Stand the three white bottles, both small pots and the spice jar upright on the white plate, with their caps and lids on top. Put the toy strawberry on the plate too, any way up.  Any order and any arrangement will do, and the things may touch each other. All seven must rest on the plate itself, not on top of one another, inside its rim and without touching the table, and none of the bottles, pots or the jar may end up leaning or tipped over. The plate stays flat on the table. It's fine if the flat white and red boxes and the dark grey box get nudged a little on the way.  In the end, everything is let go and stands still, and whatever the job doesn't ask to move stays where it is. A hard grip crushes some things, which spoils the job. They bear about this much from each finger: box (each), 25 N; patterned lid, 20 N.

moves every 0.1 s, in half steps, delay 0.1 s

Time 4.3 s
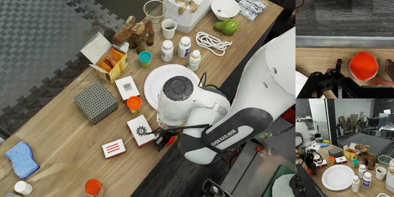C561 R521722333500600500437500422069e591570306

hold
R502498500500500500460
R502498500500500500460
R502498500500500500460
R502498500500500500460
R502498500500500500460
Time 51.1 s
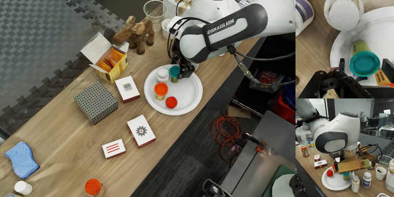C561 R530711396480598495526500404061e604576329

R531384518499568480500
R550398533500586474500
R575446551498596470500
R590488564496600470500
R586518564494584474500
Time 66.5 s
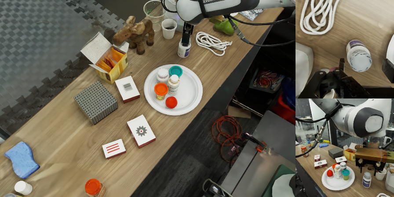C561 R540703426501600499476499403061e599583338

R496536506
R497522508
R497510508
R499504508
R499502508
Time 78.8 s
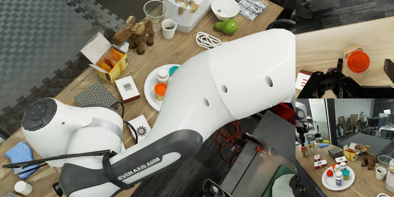C561 R465693288511598482423497437066e569583304

R498508506504504496500
R498506504
R500504502
hold
hold
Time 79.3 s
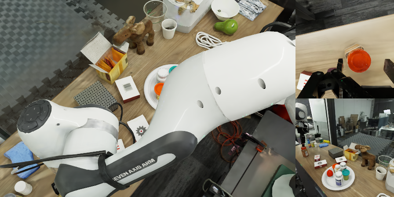C561 R465694289513598483421500439066e568584304

R502498502
R502498502
R502498502
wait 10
R502510500
R504522500
R504538500
R504552498
R502552498
R500550496
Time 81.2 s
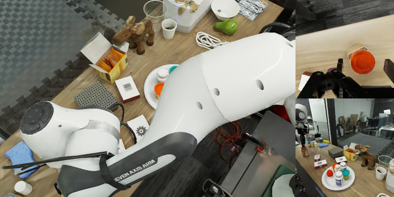C561 R466697289514598484421501439066e568585304

R496536496
R494526496
R492518495
R490514495
R492514495
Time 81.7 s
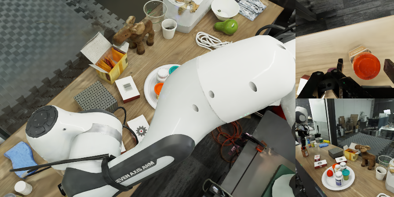C561 R467700289514598484421501439066e567585305

R492514495
R494514496
R494512498
R496508498
hold
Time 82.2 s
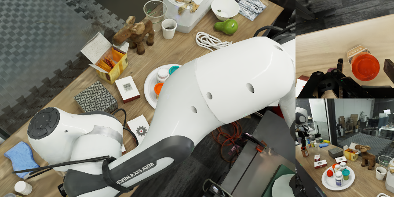C561 R466702289513598483421500439066e566586305

hold
R498496502
R498496502
R498496502
R498496502
R498496500
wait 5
R502500500500500498460
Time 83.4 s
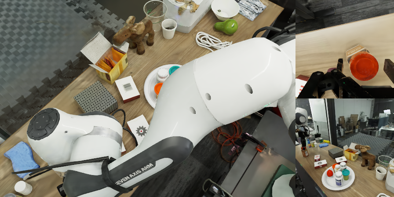C561 R465702289512598483421499438066e566586305

R502500500500500498460
R502498500500498498460
R502498500500498498460
R504500500500500498460
R502500500500500498460
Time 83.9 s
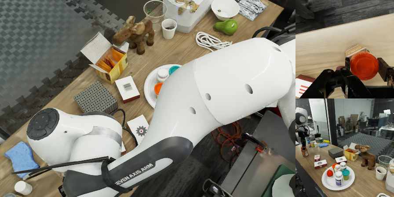C561 R465702289512598484421500438045e566586304

R506476502500500498460
R508454505500500500460
R530428528500502500490
R557408550500506502490
R591404580498510502490
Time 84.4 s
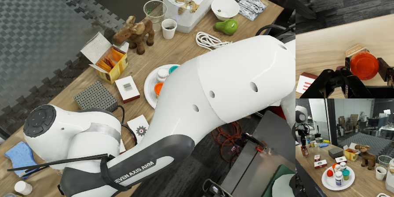C561 R466698291513598484421501438045e568584304

R621410600498512502490
R643426614498514502490
R653440615498516500490
R657450613500518502490
R655456609500518502490
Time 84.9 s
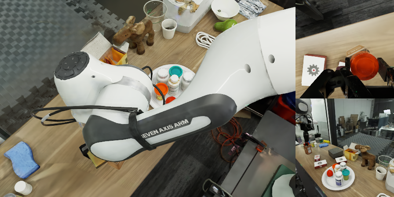C561 R483683311512598483417501444045e584573304

R653458607500520502490
R649458606500520502490
R645460608498520504490
R641462608498520504490
R637468610498520504490
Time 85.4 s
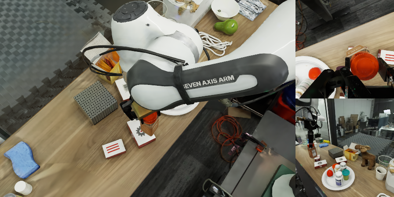C561 R507676335511598482411502454045e601565300

R633476611500520504490
R627492613500518504490
R623506615500516504490
R603536601500514502490
R584562590500510500490
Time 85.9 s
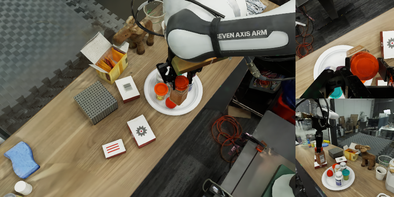C561 R530672359508598480407500464045e610563299

R550578564502508500490
R521588544
R500588526
R493582518
R493572516
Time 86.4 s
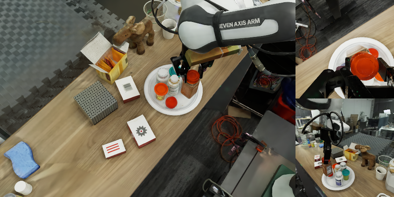C561 R539684369507597479405500469045e608565305

R493566514
R493558512
R493556510
R493552510
R493550508
